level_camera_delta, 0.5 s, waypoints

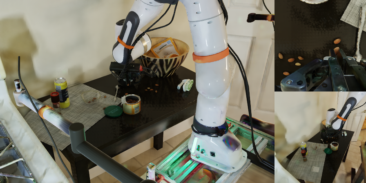R -47 765 1352, 4 98 19, -98 1 17, 11. Camera 845, 0 52 86, 100 0 0

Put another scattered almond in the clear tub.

R321494468477448499489
